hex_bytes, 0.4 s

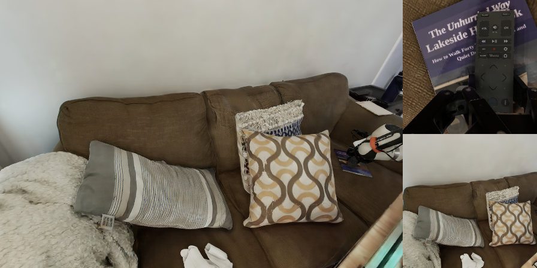R 1018 752 872, 14 93 34, 75 12 -64, 47. Camera 947, 3 57 82, 100 -5 0

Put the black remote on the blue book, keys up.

8017FC7FF800800800008
